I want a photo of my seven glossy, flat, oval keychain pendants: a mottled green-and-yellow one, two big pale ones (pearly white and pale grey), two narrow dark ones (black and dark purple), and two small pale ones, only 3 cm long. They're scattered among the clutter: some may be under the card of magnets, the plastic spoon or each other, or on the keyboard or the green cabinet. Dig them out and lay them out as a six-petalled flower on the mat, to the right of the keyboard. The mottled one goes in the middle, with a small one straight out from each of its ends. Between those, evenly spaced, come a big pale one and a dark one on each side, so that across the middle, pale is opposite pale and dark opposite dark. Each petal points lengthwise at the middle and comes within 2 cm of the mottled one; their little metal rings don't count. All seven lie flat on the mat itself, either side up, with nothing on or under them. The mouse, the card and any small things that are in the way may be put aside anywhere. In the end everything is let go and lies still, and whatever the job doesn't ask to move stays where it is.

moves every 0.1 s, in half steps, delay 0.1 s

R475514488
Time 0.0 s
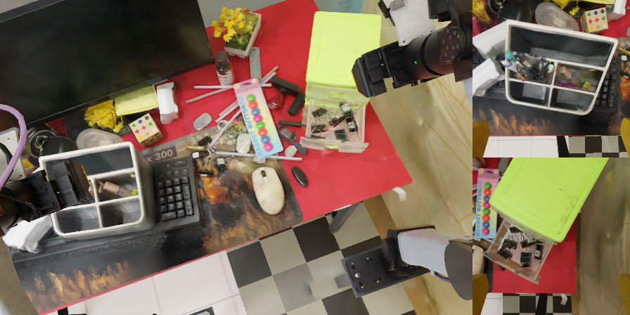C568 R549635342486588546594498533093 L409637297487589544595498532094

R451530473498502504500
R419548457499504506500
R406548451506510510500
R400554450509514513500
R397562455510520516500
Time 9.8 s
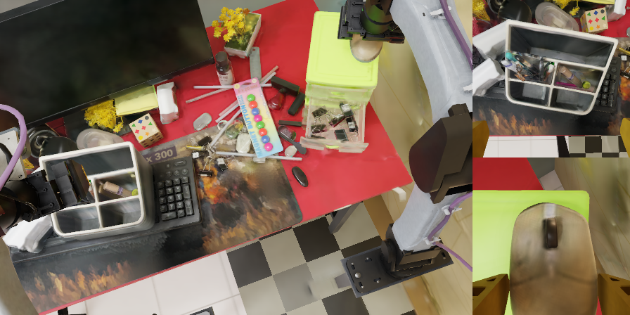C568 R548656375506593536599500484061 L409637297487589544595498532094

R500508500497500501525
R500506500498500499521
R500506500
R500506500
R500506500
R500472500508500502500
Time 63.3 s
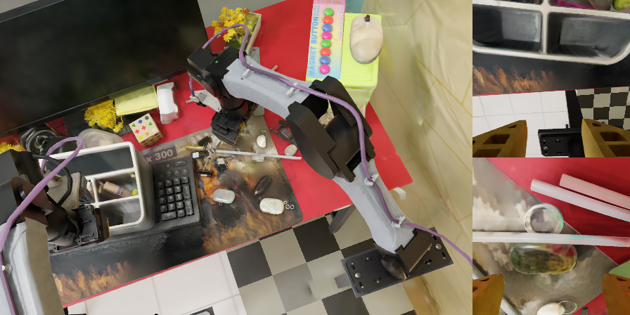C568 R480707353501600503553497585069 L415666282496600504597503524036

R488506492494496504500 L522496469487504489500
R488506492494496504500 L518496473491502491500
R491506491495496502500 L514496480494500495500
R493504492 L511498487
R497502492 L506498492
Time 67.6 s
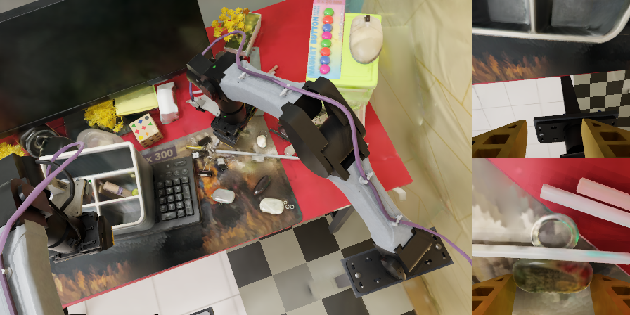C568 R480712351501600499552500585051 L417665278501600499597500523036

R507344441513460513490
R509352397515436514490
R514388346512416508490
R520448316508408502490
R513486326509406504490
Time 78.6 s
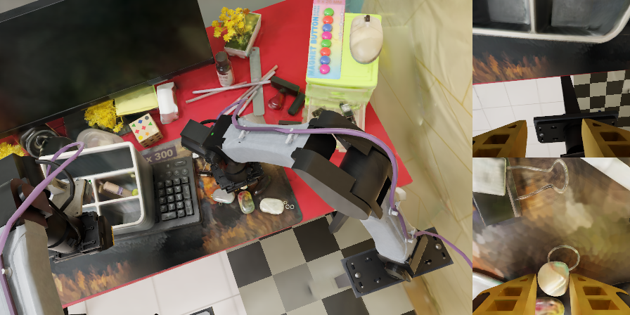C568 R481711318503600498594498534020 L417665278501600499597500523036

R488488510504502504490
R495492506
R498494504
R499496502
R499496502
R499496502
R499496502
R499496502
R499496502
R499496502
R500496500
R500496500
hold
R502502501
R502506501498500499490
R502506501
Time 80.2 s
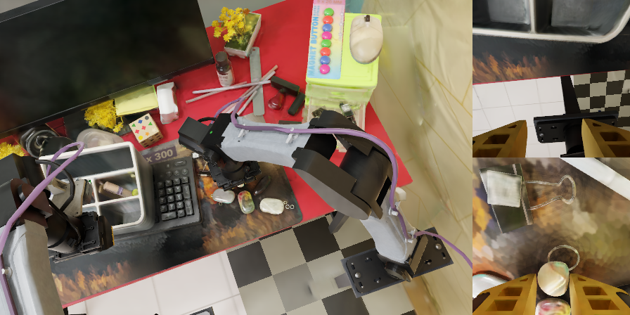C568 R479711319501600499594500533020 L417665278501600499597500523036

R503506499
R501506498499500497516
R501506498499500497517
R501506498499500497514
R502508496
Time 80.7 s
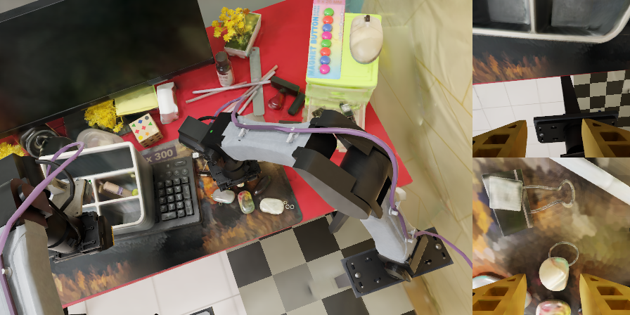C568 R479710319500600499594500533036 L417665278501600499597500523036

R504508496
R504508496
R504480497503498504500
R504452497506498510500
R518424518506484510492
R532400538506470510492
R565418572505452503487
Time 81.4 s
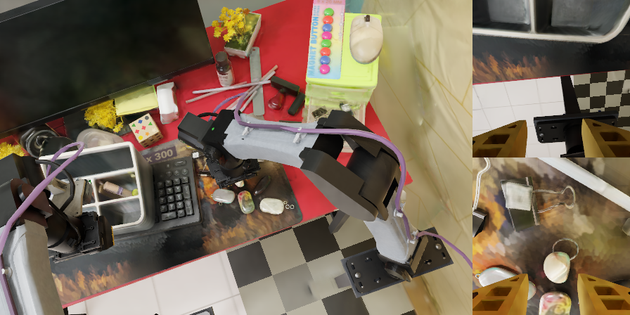C568 R479704322496600502593503536028 L417665278501600499597500523036

R585442598503440495491
R597474602501432489495
R595490596499426488500
R581514580500424487500
R569536568498424486500
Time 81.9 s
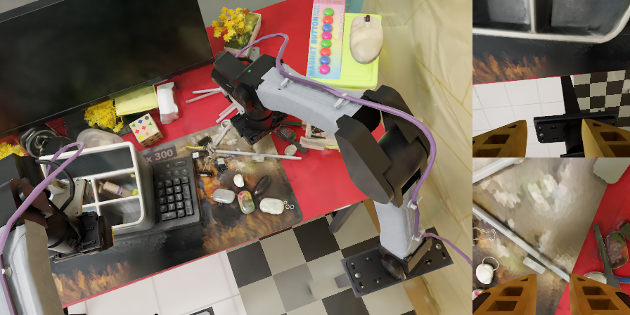C568 R495696346495600505579501561020 L417665278501600499597500523036

R545558536492440485500
R523568516489454486500
R507560504489470490500
R502548501492480494500
R498526504497486496500
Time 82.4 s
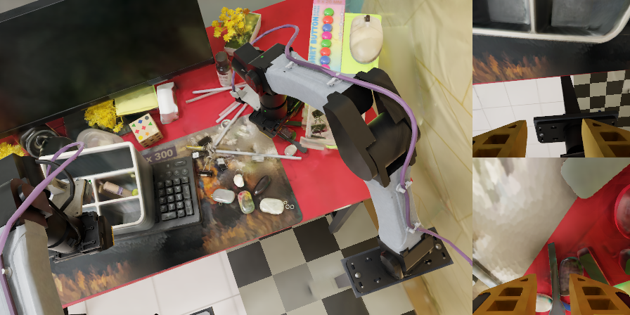C568 R502707350503600498564500577020 L417665278501600499597500523036

R495512506500490500500
R495506506502492501500
R496506504502492501500
R496506503502492501500
R497506501500492500500
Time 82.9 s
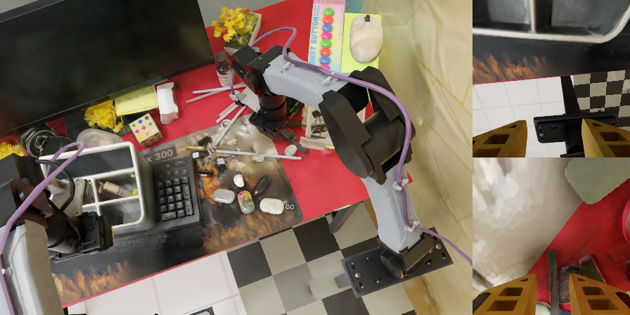C568 R502709351503600497561500579020 L417665278501600499597500523036

R499506502
R500506500
R500504500
hold
hold
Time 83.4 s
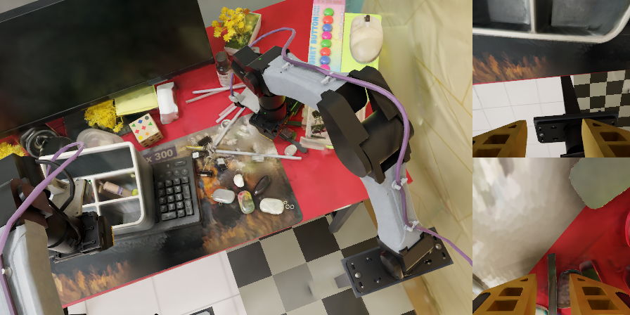C568 R502709351503600497559500581020 L417665278501600499597500523036

hold
R501506498500502500494
R502514496498502499494
R504522497497502496500
R505528494494502495500
R505522494496502496500
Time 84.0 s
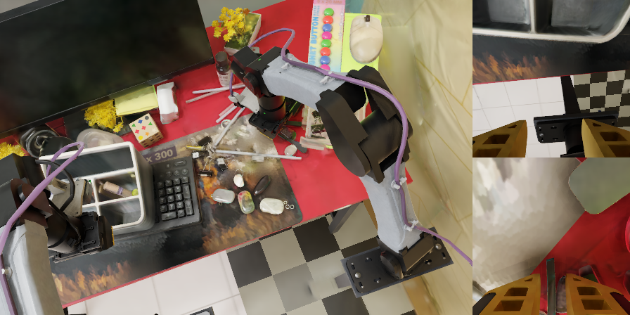C568 R502712351504600497559500581014 L417665278501600499597500523036

R502512496
R503510495
R503510495
R503510495
R503510495
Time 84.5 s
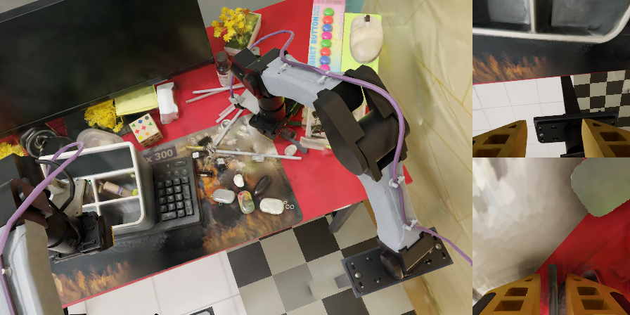C568 R502712351505600497559500581014 L417665278501600499597500523036

R503510495
R503510495
R502508496
R503508495
R502508496
R502508496
R502508496
R502508496
R502508496
R503508495496500498495
R503508495496500498495
R503508495
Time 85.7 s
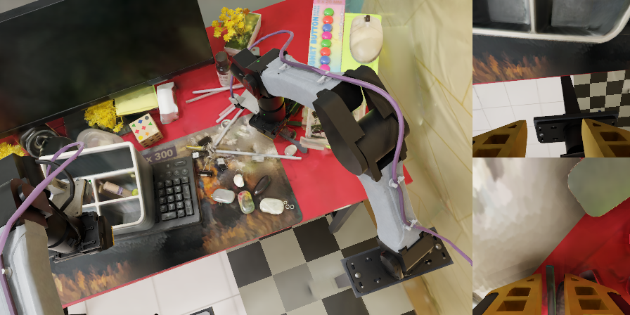C568 R502712351506600498559499580009 L417665278501600499597500523036

R502508492
R502508492
R500508491
R500508491
R500508491
R500508491495500502491
R500508491495500502491
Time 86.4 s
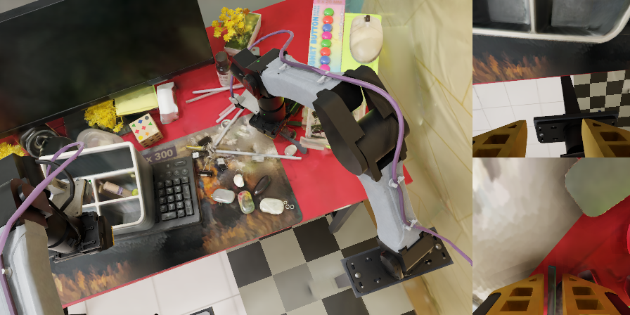C568 R502712352506600498559498580005 L417665278501600499597500523036

R500508491493500501500
R501508489493500501500
R500508491493500501500
R500480491499500506496
R500452491504500509496
R482426496505504512496
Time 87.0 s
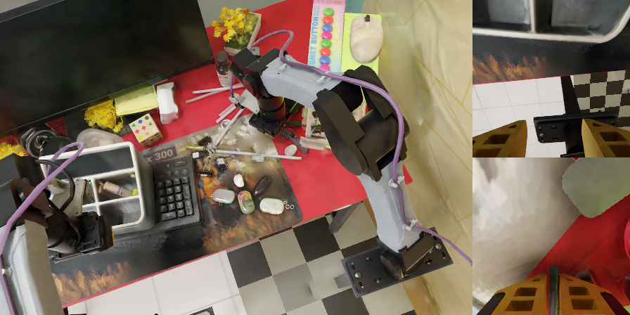C568 R502712352506600499559498580005 L417665278501600499597500523036

R464400500507510513496
R428398509505516512496
R400404517505522512496
R402446509498524508496
R425494494488528501496
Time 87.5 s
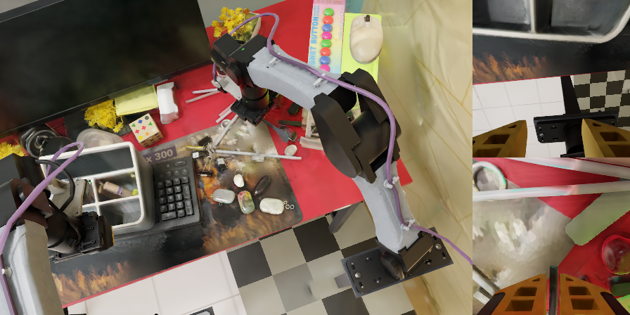C568 R486701358499600507565496576005 L417665278501600499597500523036

R468526479480522495496
R492532480481516493496
R504510482487510496496
R501490489491506500496
R499482493493502501496
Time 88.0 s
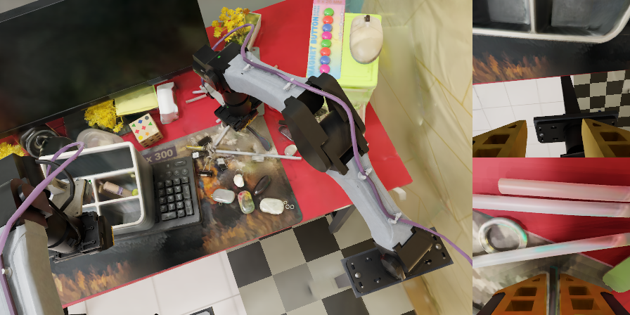C568 R483711356505600499572498570005 L417665278501600499597500523036

R499488493493502501496
R500488491493502501496
R500488491493502501496
R500488491495502502496
R500488491495502502496
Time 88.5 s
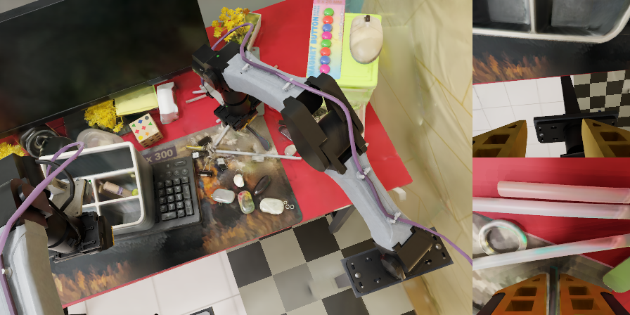C568 R483711356505600498572498569005 L417665278501600499597500523036

R500488491495500502496
R500488491495500502496
R500488491
R500490491
R501490494
R501490498
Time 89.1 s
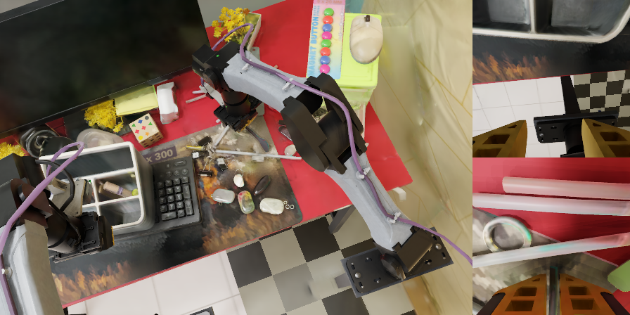C568 R482711355505600496572500569005 L417665278501600499597500523036

R502490501
R500490504
R500492504
R498492504
R498494504
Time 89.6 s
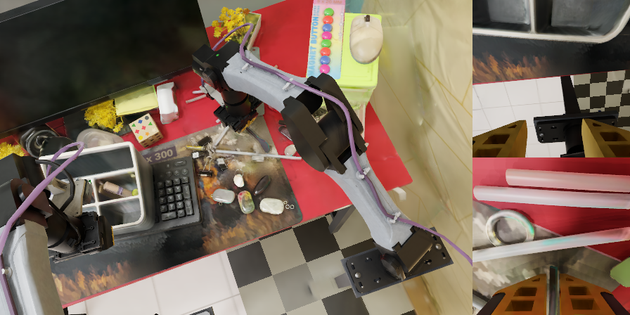C568 R482711355505600495572500569005 L417665278501600499597500523036

R498494504
R500494504
R498494504
R498494504
R498494504
R500496504
R498496504
R499496502
R499496502
R499496502
R499496502
R499496502
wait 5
R500502509
R499506515500500500496
R498506513
R501512507
R511524496494500495514
R512526495492500494514
R512526495492500494511
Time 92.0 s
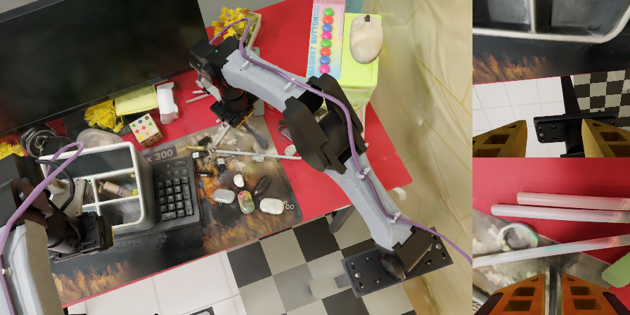C568 R480708357502600498572500569017 L417665278501600499597500523036

R512526495492500494500
R512528495493500492500
R510526494495500493500
R507482495500498500500
R501434498507498508500
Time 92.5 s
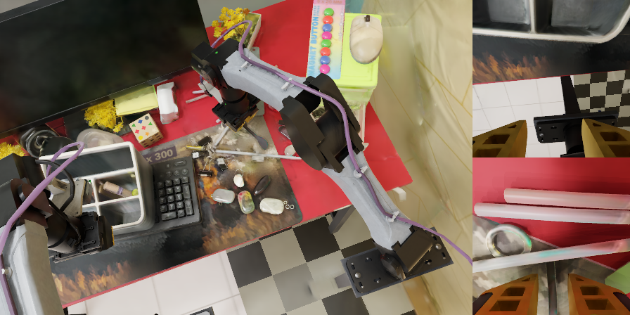C568 R482711356505600495573500569017 L417665278501600499597500523036

R521400484503472499513
R541368471496446491513
R577380449490414475514
R608406431487392462508
R620458421489390454500
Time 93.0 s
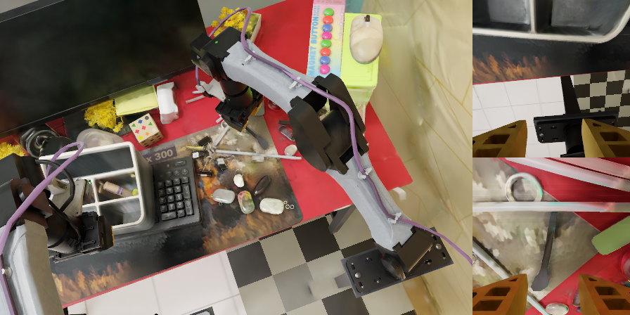C568 R490699352514599493548499588037 L417665278501600499597500523036

R612496428494394454500
R569530456497416465500
R529548487503436477500
R499542515507460490500
R496538518505476494500
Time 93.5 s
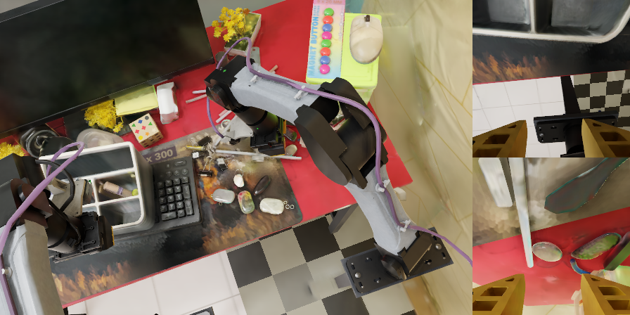C568 R506703341539592496502503600037 L417665278501600499597500523036

R497530510503486495500
R498522504503490495500
R498510504505492498500
R496506503505494498500
R497506501504494500500
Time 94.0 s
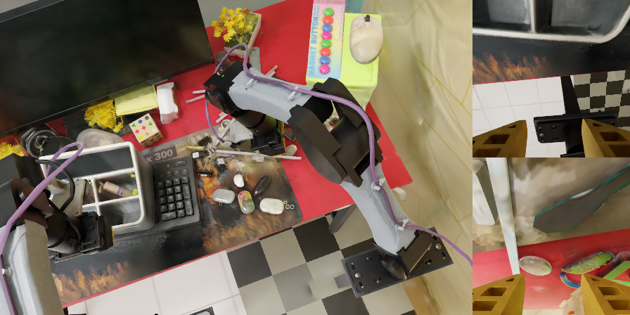C568 R505706342541591498498503600037 L417665278501600499597500523036

R498506499503494499500
R499504497
hold
hold
hold
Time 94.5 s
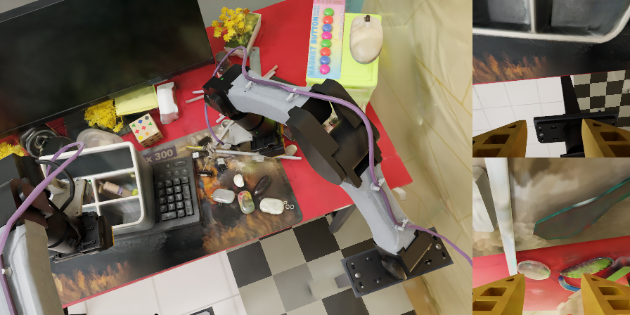C568 R505708342542591500496502600037 L417665278501600499597500523036

hold
hold
R500496500
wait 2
R500504500
R500512500
R499516497
R497518496
R496514489
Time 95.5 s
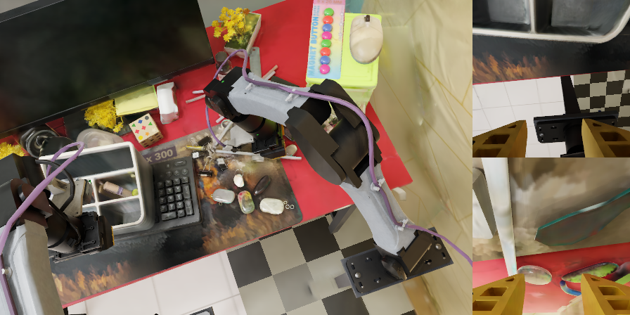C568 R506709341542591500495502600037 L417665278501600499597500523036

R495510484
R495504479
R495498479
R497494487504506504500
R500494491504506504500
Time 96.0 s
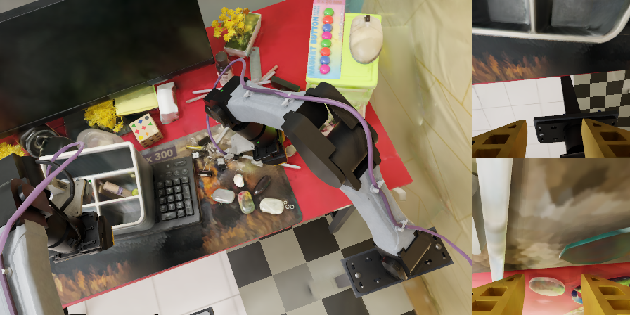C568 R506711338544590500493503600037 L417665278501600499597500523036

R506496496504508506500
R512498499504506506500
R518498500502506505500
R519500503503506504500
R518502504503506504500
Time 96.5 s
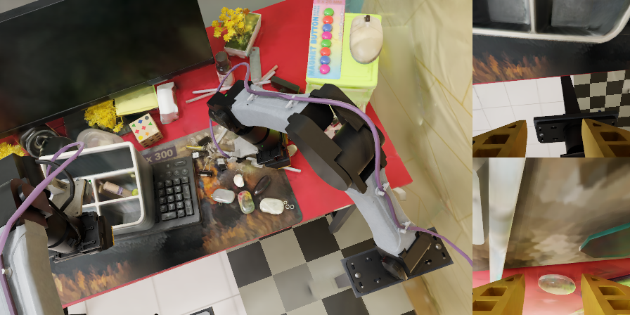C568 R508712336543590501493502600037 L417665278501600499597500523036

R520506505500506504500
R515504505500506504500
R511504505
R506504505
R504504504
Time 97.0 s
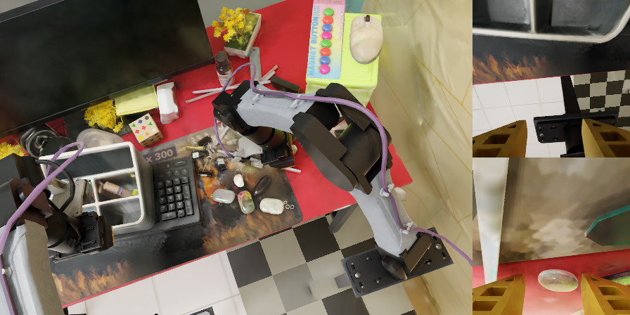C568 R511712337543590502494501600037 L417665278501600499597500523036

R504504504
R504504504
R504504502
R504504502
R502504501
R500504500
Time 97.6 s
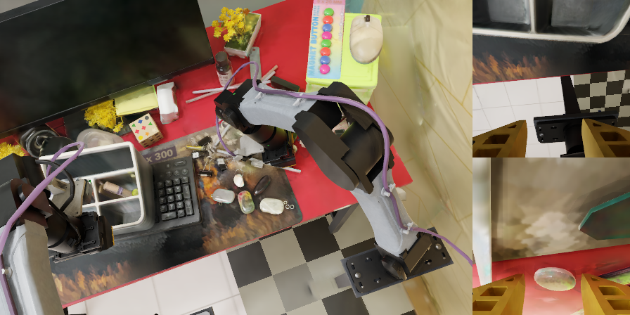C568 R511712337542591502495501600037 L417665278501600499597500523036

R498504499
R498504499
R498504499
R498504499
R498504499
hold
R498504499500500500462
R498504499500500500462
R498504495498500499473
R498504495498500499473
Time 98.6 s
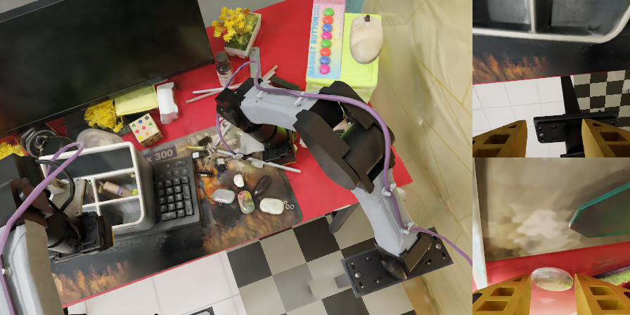C568 R511712338542591502495500600028 L417665278501600499597500523036

R498502495498500499473
R498502495
R500504496
R500502496
R500502496
R500502496
R500502496
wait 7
R496486498
R492470498
R492438498504498506490
R492404503513494511490
R472386466517456511490
R452374427520416510490
R435398383518388504490
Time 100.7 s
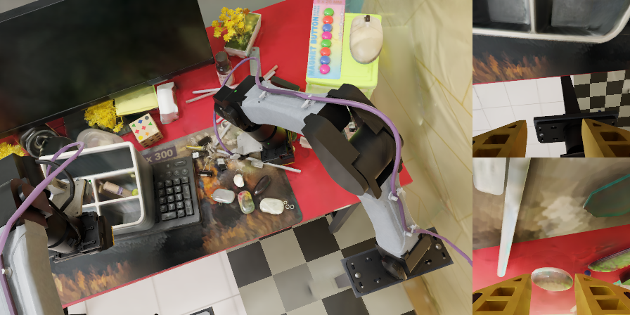C568 R507703331535593506483500598028 L417665278501600499597500523036

R426432374519378503490
R427462386521382504490
R421476398522386509490
R418488417523392516490
R417496429522396522490
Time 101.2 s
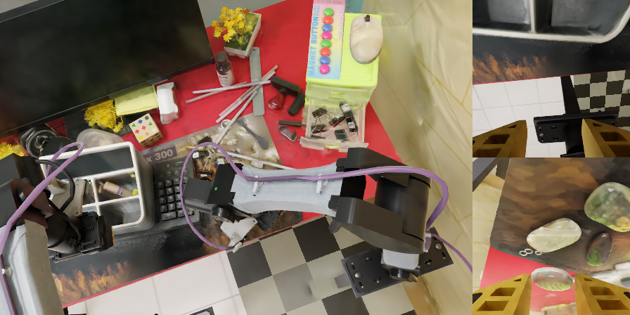C568 R495701299522594528418502558028 L417665278501600499597500523036

R434514471518424513490
R445526504517450506490
R453514523517472506490
R466508528516484504490
R473496527516490504490
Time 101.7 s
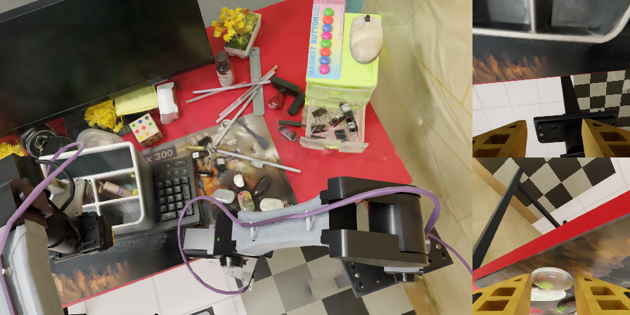C568 R490710291513594532404503529028 L417665278501600499597500523036

R476492526516492504490
R476488526515494505490
R475486523515494505490
R475484523514494507490
R476484522514494507490
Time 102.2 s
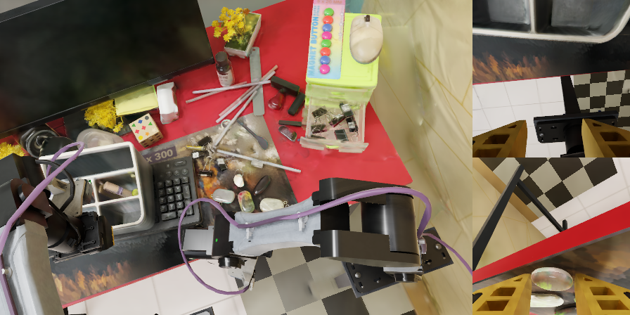C568 R490711292514593533404504528028 L417665278501600499597500523036

R476484522514494507490
R476484522514494507490
R477484520513496506490
R479484514510498507490
R484486510506498505490
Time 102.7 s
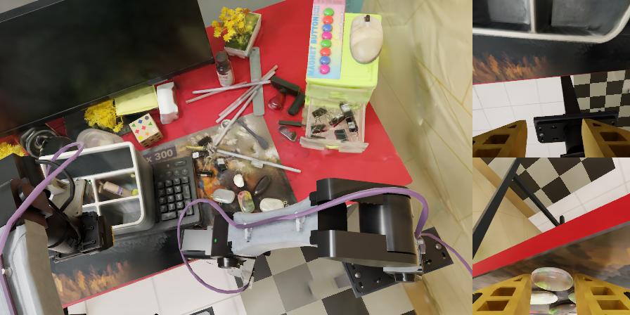C568 R489711294513592537403503526028 L417665278501600499597500523036

R490488506504500504490
R496492503
R499492502
R500494500
R500494500
